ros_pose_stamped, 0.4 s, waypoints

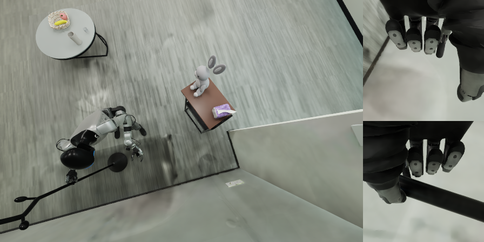R 176 -403 747, 98 21 -1, -21 98 -3, 18, tips -11 -87 131, -12 -120 135, -3 -86 84, 11 -90 81, 23 -97 75. L 275 109 754, 78 -57 26, 61 59 -53, 61, tips -2 65 139, -3 143 139, 9 90 84, 21 93 81, 32 98 73. Camera 319 517 1760, -13 8 -99, 51 86 0
right_pose: {position: {x: 0.1763, y: -0.4032, z: 0.7465}, orientation: {x: -0.085, y: 0.707, z: 0.064, w: 0.699}}
right_gripper: {position: 0.0180}
right_thumb: {thumb_x: -0.0114, thumb_y: -0.0872, thumb_z: 0.1308}
right_index: {index_x: -0.0116, index_y: -0.1200, index_z: 0.1347}
right_middle: {middle_x: -0.0026, middle_y: -0.0861, middle_z: 0.0836}
right_ring: {ring_x: 0.0105, ring_y: -0.0904, ring_z: 0.0812}
right_little: {little_x: 0.0230, little_y: -0.0973, little_z: 0.0752}
left_pose: {position: {x: 0.2752, y: 0.1085, z: 0.7539}, orientation: {x: 0.016, y: 0.607, z: -0.451, w: 0.654}}
left_gripper: {position: 0.0606}
left_thumb: {thumb_x: -0.0016, thumb_y: 0.0647, thumb_z: 0.1386}
left_index: {index_x: -0.0026, index_y: 0.1426, index_z: 0.1386}
left_middle: {middle_x: 0.0086, middle_y: 0.0899, middle_z: 0.0839}
left_ring: {ring_x: 0.0213, ring_y: 0.0928, ring_z: 0.0807}
left_little: {little_x: 0.0316, little_y: 0.0980, little_z: 0.0726}

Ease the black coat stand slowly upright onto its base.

right_pose: {position: {x: 0.1448, y: -0.4271, z: 0.7402}, orientation: {x: -0.066, y: 0.697, z: 0.068, w: 0.711}}
right_gripper: {position: 0.0000}
right_index: {index_x: -0.0115, index_y: -0.1198, index_z: 0.1347}
right_middle: {middle_x: -0.0027, middle_y: -0.0861, middle_z: 0.0835}
left_pose: {position: {x: 0.2747, y: 0.1088, z: 0.7545}, orientation: {x: 0.016, y: 0.607, z: -0.452, w: 0.654}}
left_gripper: {position: 0.0637}
left_thumb: {thumb_x: -0.0015, thumb_y: 0.0651, thumb_z: 0.1385}
left_index: {index_x: -0.0023, index_y: 0.1420, index_z: 0.1386}
left_middle: {middle_x: 0.0086, middle_y: 0.0899, middle_z: 0.0840}
